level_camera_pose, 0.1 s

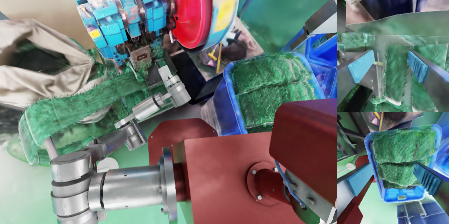R 509 454 366, 2 100 -1, 99 -2 10, 74. L 38 775 352, 0 92 38, 45 34 -83, 61. Camera 804, 5 97 25, 100 -5 0
R627614341502600499599498510074 L509694338500592538545534417061

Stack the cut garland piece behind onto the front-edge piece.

R627614342502600499600498510074 L510694338500592538545534417056
